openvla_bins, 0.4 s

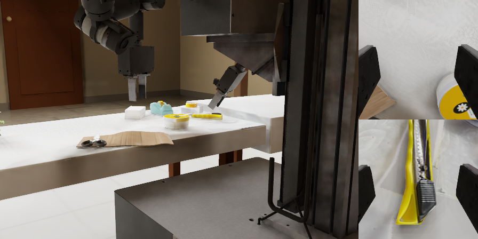R 134 -59 1390, -51 78 36, 36 -18 91, 59. L -137 -79 1214, -1 98 21, 41 -19 89, 52. Camera 265, 0 -98 -19

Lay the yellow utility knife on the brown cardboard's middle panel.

129 129 129 128 128 128 171 126 128 128 123 117 125 149
